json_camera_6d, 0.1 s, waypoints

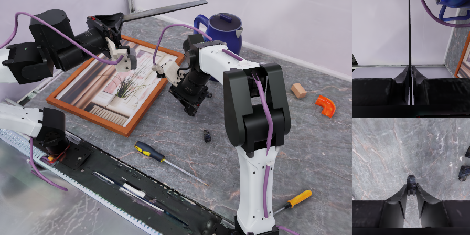R 44 -27 855, -30 44 85, 49 -69 53, 19. L -139 -248 680, 73 -54 42, 1 62 78, 5. Camera 716, 0 -62 -78
{"right": {"position": [0.044, -0.027, 0.855], "rotation": [-0.820, -0.572, 0.007, 0.487, -0.692, 0.533], "gripper": 0.019}, "left": {"position": [-0.139, -0.248, 0.680], "rotation": [0.681, 0.570, -0.459, 0.009, 0.621, 0.784], "gripper": 0.005}}

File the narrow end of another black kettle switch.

{"right": {"position": [0.048, -0.020, 0.854], "rotation": [-0.822, -0.569, 0.031, 0.490, -0.677, 0.550], "gripper": 0.000}, "left": {"position": [-0.139, -0.248, 0.680], "rotation": [0.678, 0.579, -0.453, 0.000, 0.617, 0.787], "gripper": 0.000}}
